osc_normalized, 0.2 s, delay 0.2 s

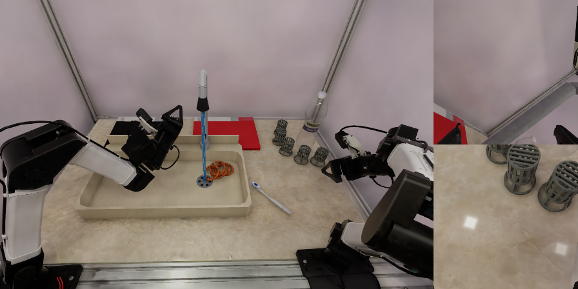R 236 -475 136, 63 18 -75, 27 -96 -1, 91. L 398 48 246, 87 -37 33, -45 -31 83, 77. Camera -199 -35 638, 75 -7 -66, -7 -100 2

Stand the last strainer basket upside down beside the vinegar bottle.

done
